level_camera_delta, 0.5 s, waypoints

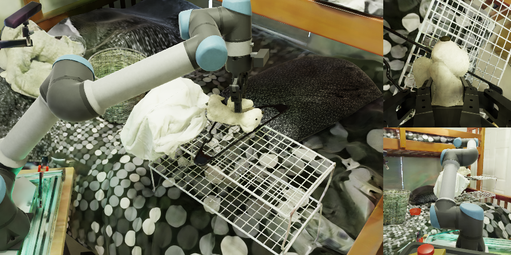R 143 695 898, 8 96 -26, -34 -22 -91, 36. Camera 1168, 0 66 75, 100 0 0

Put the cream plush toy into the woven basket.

R461391637514499464464
